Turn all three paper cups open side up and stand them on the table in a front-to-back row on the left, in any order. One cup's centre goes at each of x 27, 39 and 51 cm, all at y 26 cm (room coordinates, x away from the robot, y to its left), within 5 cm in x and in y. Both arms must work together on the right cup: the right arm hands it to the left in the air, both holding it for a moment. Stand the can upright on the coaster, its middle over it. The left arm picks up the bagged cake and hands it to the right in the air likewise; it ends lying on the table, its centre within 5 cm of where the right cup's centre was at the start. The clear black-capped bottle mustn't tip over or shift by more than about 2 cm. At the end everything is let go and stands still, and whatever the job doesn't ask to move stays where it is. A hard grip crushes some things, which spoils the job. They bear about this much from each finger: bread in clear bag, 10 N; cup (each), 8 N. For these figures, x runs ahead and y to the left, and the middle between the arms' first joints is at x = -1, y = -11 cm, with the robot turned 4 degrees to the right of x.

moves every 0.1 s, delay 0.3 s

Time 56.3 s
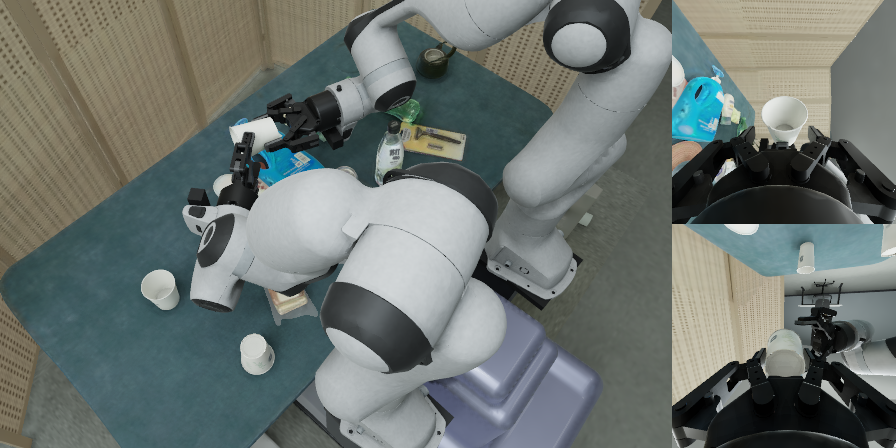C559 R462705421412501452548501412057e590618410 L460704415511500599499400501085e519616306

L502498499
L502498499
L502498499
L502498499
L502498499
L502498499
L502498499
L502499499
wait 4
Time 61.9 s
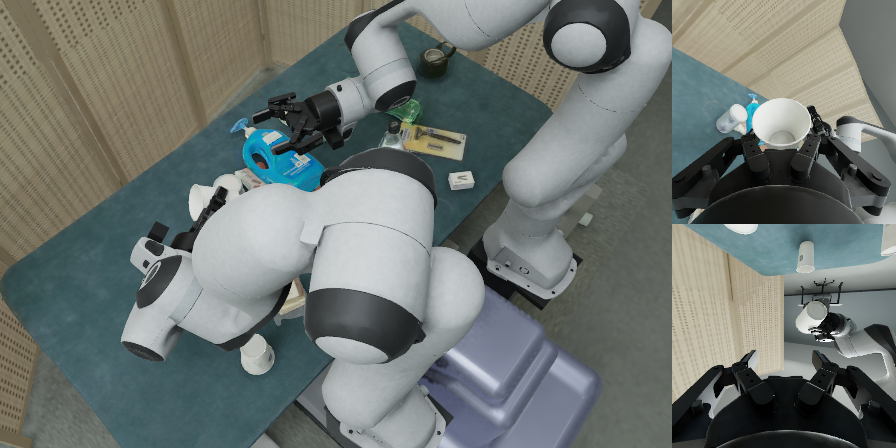C559 R462705421412500452548500412084e590618410 L442718389518521596552415509064e510616310

L494516465496508515500
L494518462495509517500
L496515469496508514500
L494518465495508515500
L493521462494509518500
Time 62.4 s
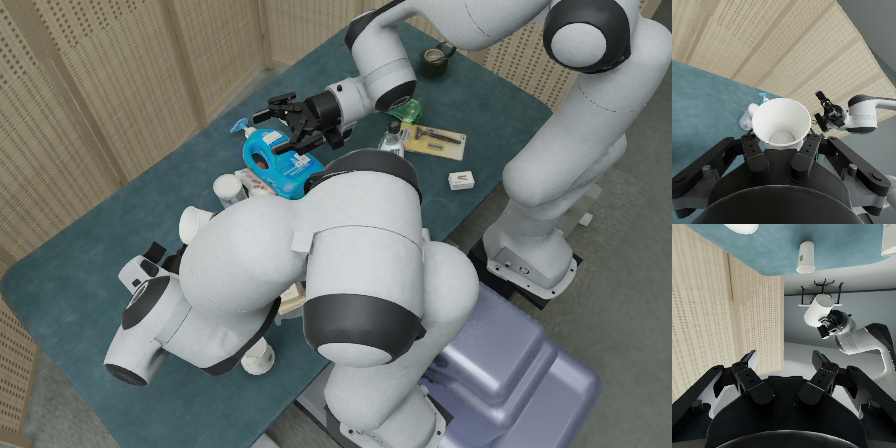C559 R462705421412500452548501412084e590618410 L439723379519529594570429508064e508617309

L495518468495508514500
L493522466495508515500
L492527464494509517500
L495524470494508514500
L494529471494508515500
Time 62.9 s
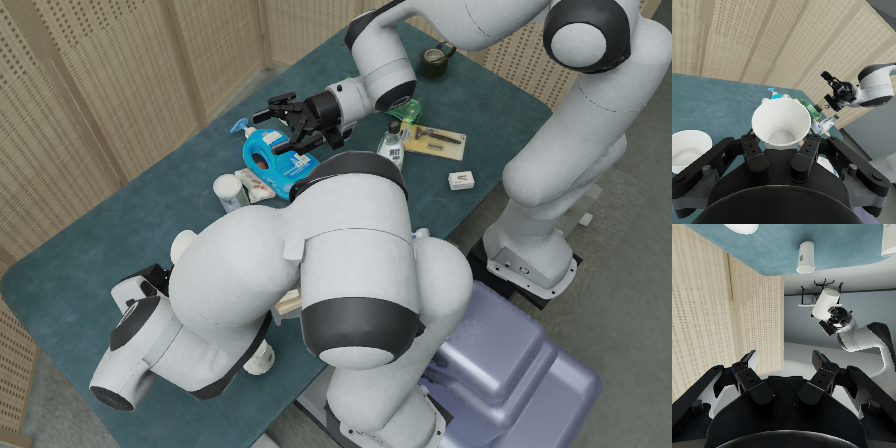C559 R462705421412500452548501412084e590618410 L436729368518537591584446506064e505617309

L494534472493508518500
L496529477494507514500
L496534478494508515500
L495538479494508517500
L495532483495507514500
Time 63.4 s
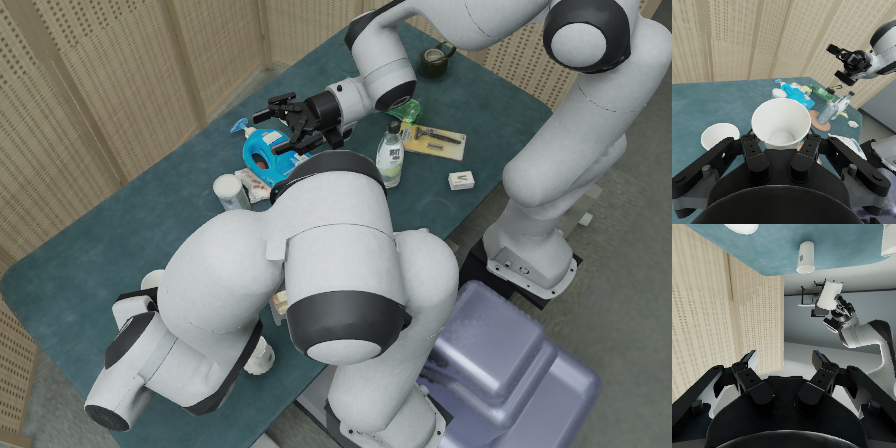C559 R462705421412500452548501412084e590618410 L432739359514546588594467503064e501618311

L493536485496506515500
L490539486496506517500
L491532489496505514500
L493537491497504511500
L494541494497503509500
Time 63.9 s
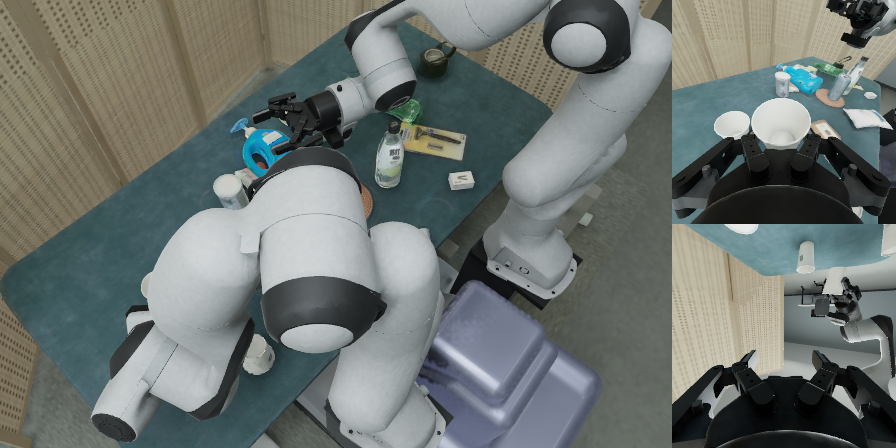C559 R462705421412500452548501412084e590618410 L431751354510554584599488496064e494621314

L495534496498503506500
R499505489502497493500 L497535496498502503500
R499509479504493487500 L496534497
R498513470506490480500 L496529498
R495511465507489477500 L496524498
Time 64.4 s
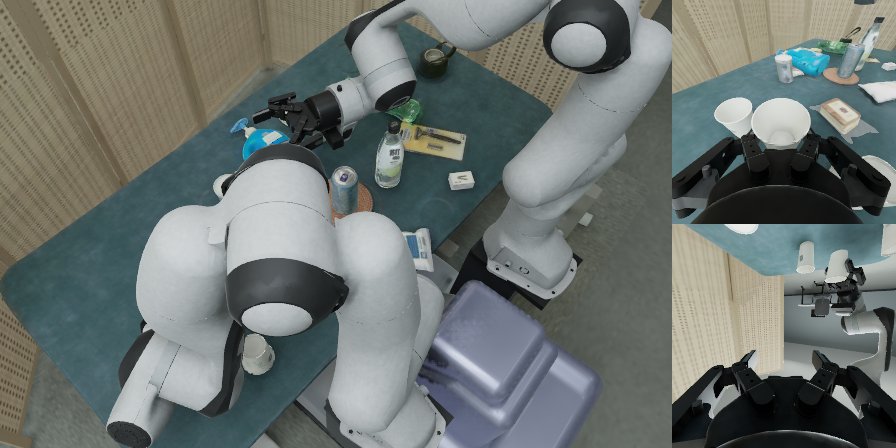C559 R463705420413501451549501413084e590618409 L430764351506557582600499493064e484625319

R493508463507489475500 L497517499
R492507463508489475500 L496512499
R493508464508490475500 L496508500
R493509465508490476500 L497507500
R493510466507491476500 L497504500
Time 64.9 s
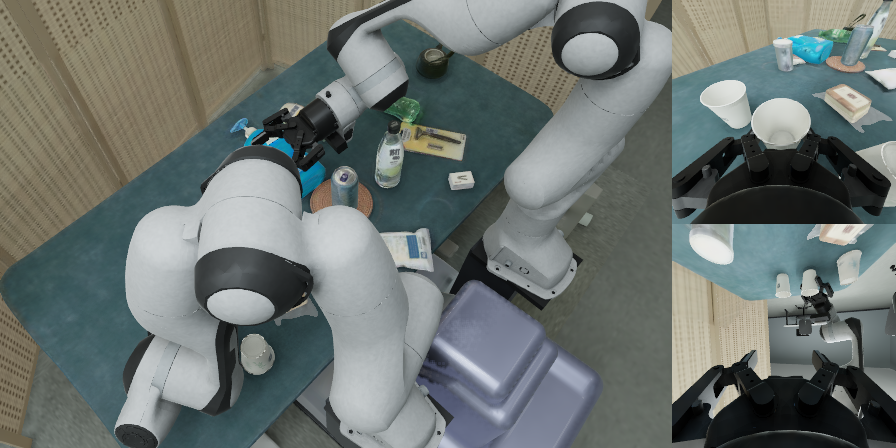C559 R464712407426528438563494422084e591617406 L429773351506559580600500492064e477630323

R492511466507491476500 L498502500
R490512466507491476500 L498501501502500499521
R487513465506491476500 L498500501502500499521
R484514465505491477500 L498500501502500499518
R482515465505491477500 L498499501502500500505
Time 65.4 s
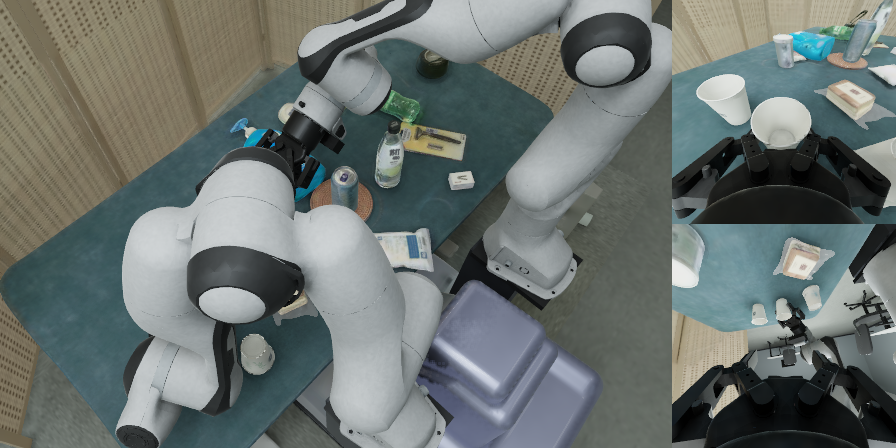C559 R466717393451556433571481433084e590618403 L429775351506559580600500492067e475631324

R480516464504491478500 L498496495
R479515463504491478500 L498492489
R480514461504492480500 L497483478
R480513460504494481500 L497475469
R480513460507498487500 L496465464
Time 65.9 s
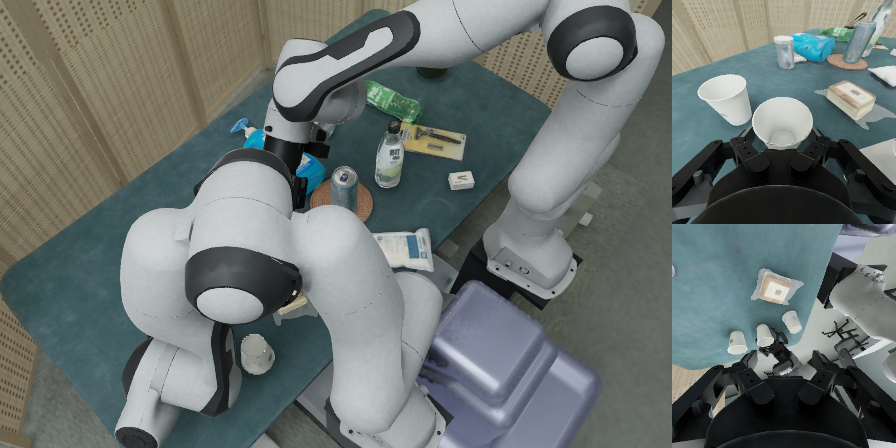C559 R468724380483575436573466441084e583620407 L428774350506558581600500493085e475631323

R480512461510502493500 L493457464
R481512463513504497500 L492452467
R483511464515505499500 L490450471
R484510464515505500500 L490449474
R483510464515506501500 L490450475500501497500
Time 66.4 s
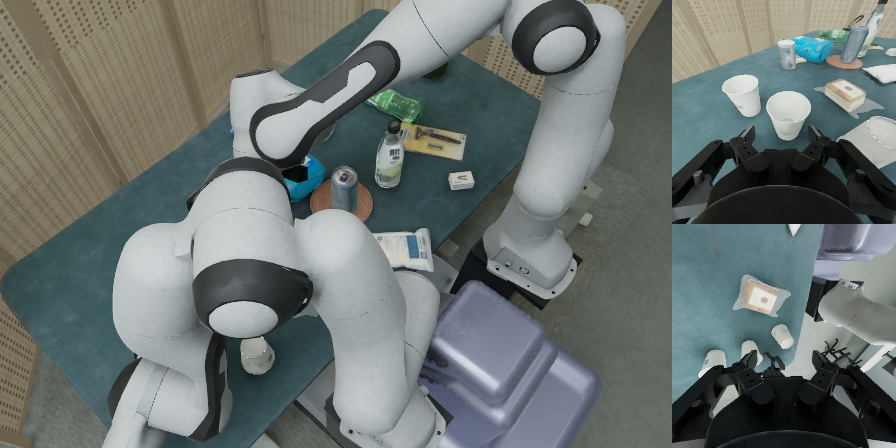C559 R466731367501584446571462441084e572624411 L424767339505558581600502493085e477629318

R482507472510506501500 L494461481500501497500
R481509472510506501500 L495462480499501497500
R481511472511505501500 L495462478499501497500
R480513468513506501500 L493458475498501496500
R480510469509505501500 L495464479499501497500
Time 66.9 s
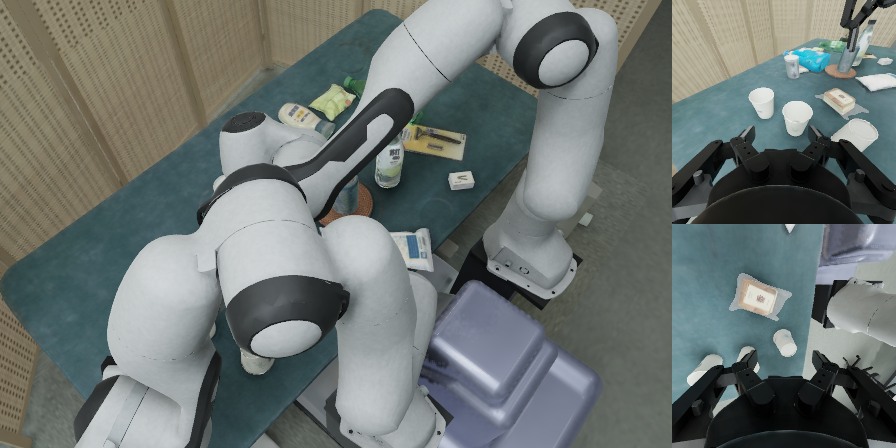C559 R467736355502594466570474433084e568626405 L418752330504557582600503493085e484625312

R481510466509505501500 L494462478498501497500
R481511466510505501500 L495461477498501497500
R482512466512506501500 L494459475498501496500
R483510468509505500500 L496464478498501497500
R484512470508505500500 L501475485498501497500
